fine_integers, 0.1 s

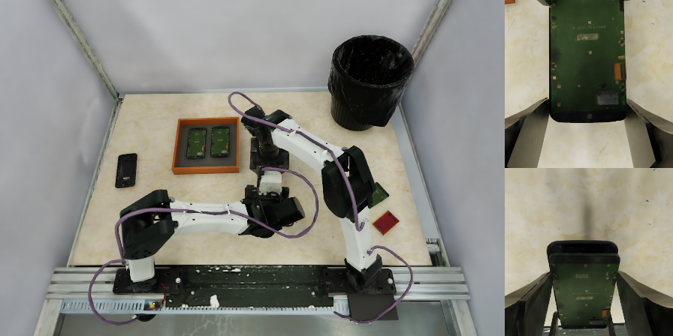R 325 -55 99, 20 -2 -98, -3 -100 1, 63. L 222 -47 83, 79 -5 -61, -7 -100 -1, 70. Camera -154 -39 966, 49 4 -87, 1 -100 -4
32500,-5498,9867,31138,-491,3106,6299,22189,-4696,8342,27999,-1088,13767,7009

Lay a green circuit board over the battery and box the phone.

32302,-5329,9273,31200,-593,2901,4992,22186,-4688,8341,28019,-1101,13765,5734
